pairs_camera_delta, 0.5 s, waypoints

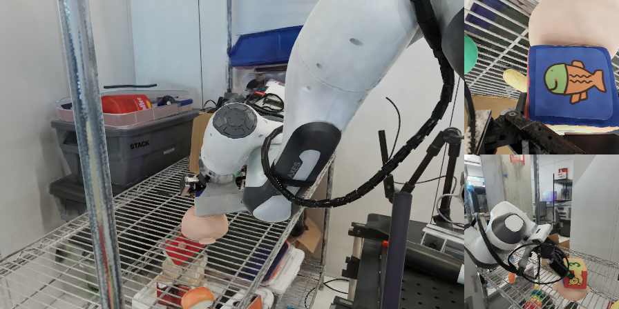R -55 94 873, -18 43 88, -97 8 -23, 88. Camera 469, 0 -95 -31

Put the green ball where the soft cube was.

position x=+23 y=-40 z=-40 rotation rx=-3.0 ry=+0.1 rz=-1.1 grip=-1
